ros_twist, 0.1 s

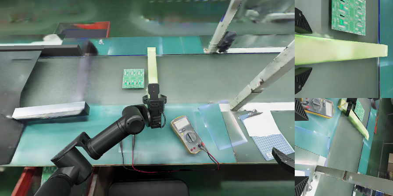R 264 -445 234, 75 31 -59, 39 -92 2, 108. L 561 -40 22, 70 1 -71, 1 -100 0, 72. Camera 158 4 717, 50 -1 -87, -2 -100 0

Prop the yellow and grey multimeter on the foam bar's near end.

right_twist: {linear: {x: 0.060, y: 0.068, z: -0.014}, angular: {x: 0.21, y: -0.06, z: 0.14}}
right_gripper: {position: 0.108}
left_twist: {linear: {x: -0.014, y: -0.001, z: 0.070}, angular: {x: 0.00, y: 0.00, z: 0.00}}
left_gripper: {position: 0.074}
